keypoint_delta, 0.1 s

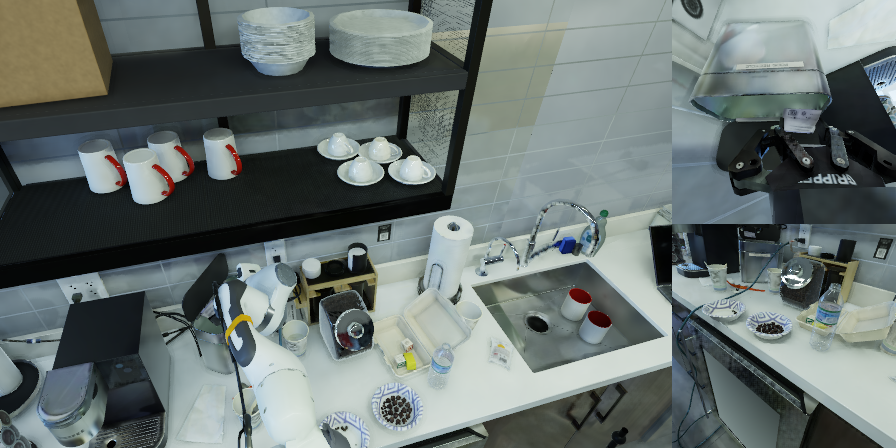R -353 1037 866, -67 70 24, -37 -4 -93, 59. Camera 1287, 0 63 78, 100 0 0

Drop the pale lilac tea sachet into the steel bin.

R497522519496502474523507551
